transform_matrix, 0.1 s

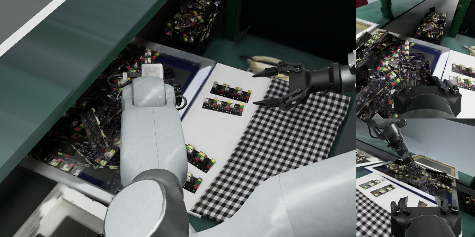R 323 -180 122, 89 28 -37, 40 -86 30, 71. L 526 -99 83, 29 -69 -67, -89 -45 7, 38. Camera 149 550 889, 30 -56 -77, -88 -47 0
right matrix: 0.231 0.402 0.886 0.323 0.414 -0.865 0.285 -0.180 0.881 0.301 -0.366 0.122; gripper: 0.071
left matrix: 0.349 -0.892 0.287 0.526 -0.575 -0.446 -0.685 -0.099 0.739 0.074 -0.669 0.083; gripper: 0.038

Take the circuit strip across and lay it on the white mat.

right matrix: 0.156 0.431 0.889 0.307 0.466 -0.825 0.318 -0.181 0.871 0.365 -0.330 0.122; gripper: 0.072
left matrix: 0.418 -0.880 0.225 0.500 -0.546 -0.441 -0.712 -0.099 0.726 0.175 -0.665 0.099; gripper: 0.000
